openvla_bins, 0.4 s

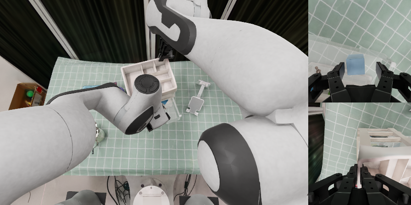R 32 -201 732, -27 44 86, 28 89 -36, 5. L -22 76 750, -1 39 92, -85 48 -21, 58. Camera 848, 1 -38 -93

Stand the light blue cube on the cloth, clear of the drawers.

128 128 128 128 128 128 1 128 130 134 128 128 128 175
